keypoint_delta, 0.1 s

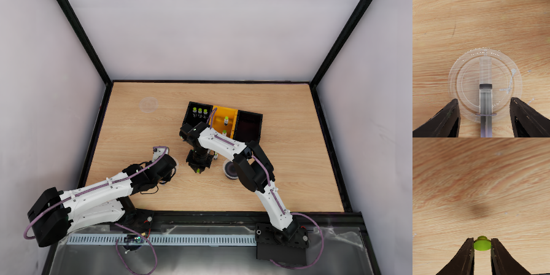R -30 935 361, -8 96 -26, 96 1 -27, 15. L -175 889 364, 7 79 61, 99 1 -13, 41. Camera 968, 0 87 49, 100 0 0

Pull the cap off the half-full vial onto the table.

R502515500516501498488501506 L500500500505498501496499502
